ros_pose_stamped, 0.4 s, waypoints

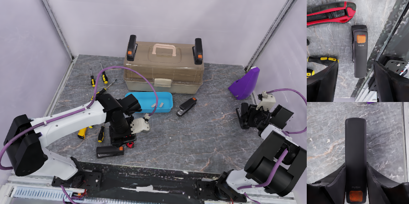R 335 -450 92, 83 5 -56, 1 -100 -7, 29. L 157 138 118, -4 -14 -99, -97 -25 8, 53. Camera -127 -19 854, 55 3 -83, 7 -100 1
right_pose: {position: {x: 0.3348, y: -0.4499, z: 0.0919}, orientation: {x: -0.882, y: 0.014, z: -0.469, w: 0.034}}
right_gripper: {position: 0.0289}
left_pose: {position: {x: 0.1565, y: 0.1383, z: 0.1184}, orientation: {x: 0.790, y: -0.609, z: 0.027, w: 0.070}}
left_gripper: {position: 0.0534}

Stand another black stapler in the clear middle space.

right_pose: {position: {x: 0.3751, y: -0.4832, z: 0.0834}, orientation: {x: -0.854, y: 0.001, z: -0.520, w: 0.006}}
right_gripper: {position: 0.0000}
left_pose: {position: {x: 0.1447, y: 0.1547, z: 0.1102}, orientation: {x: 0.790, y: -0.612, z: 0.003, w: 0.016}}
left_gripper: {position: 0.0540}
